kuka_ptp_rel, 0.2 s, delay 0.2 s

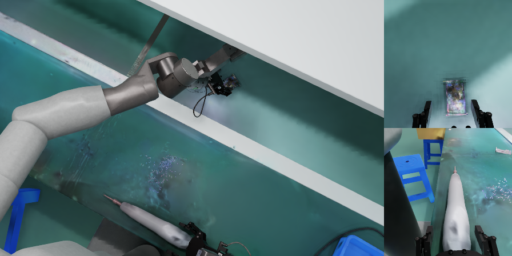R joints 22 75 -81 -113 25 -22 28, 166 -79 33, -4 90 -43, 100 5 0, 69. L joints -61 13 71 -57 -67 49 10, 625 16 40, 48 -32 -82, -55 -83 0, 63. Camera 238 -84 1019, 21 11 -97, 47 -88 0

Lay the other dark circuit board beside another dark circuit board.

R: PTP_REL {A1 0.65, A2 2.78, A3 0.67, A4 -2.15, A5 1.15, A6 0.58, A7 0.32}
R: GRIP(70.2)
L: GRIP(64.3)
